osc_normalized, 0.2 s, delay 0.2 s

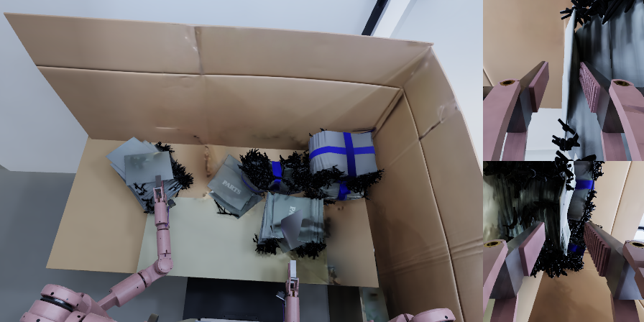R 222 -171 120, 100 -3 -5, 5 2 100, 41. L 513 359 139, 97 24 -4, -3 -1 -100, 34. Camera 73 21 1264, 44 1 -90, 6 -100 1

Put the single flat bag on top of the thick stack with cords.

[0.000, 0.000, 0.000, 0.000, 0.000, 0.000, -0.04, -0.125, -0.024, -0.009, 0.000, 0.000, 0.000, 0.11]
